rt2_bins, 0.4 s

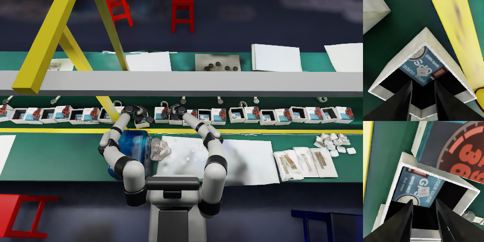R 566 11 46, 17 7 -98, 91 37 19, 32. L 540 262 48, 7 6 -100, -85 52 -3, 31. Camera -111 -31 1290, 46 0 -89, 1 -100 0

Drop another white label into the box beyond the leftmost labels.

0 116 105 181 122 131 178 161 117 99 180 128 131 97 161
